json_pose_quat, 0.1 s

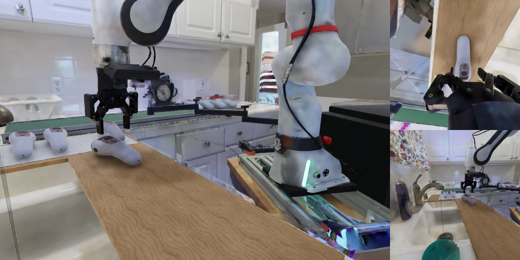R 517 -53 96, 6 -7 -100, 75 66 0, 76. Camera 400 591 237, -16 -96 -22, -99 17 0
{"arm": {"position": [0.517, -0.053, 0.096], "rotation": [0.041, 0.411, 0.911, -0.019], "gripper": 0.076}}

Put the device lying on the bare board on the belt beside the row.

{"arm": {"position": [0.518, -0.053, 0.090], "rotation": [0.042, 0.407, 0.912, -0.019]}}
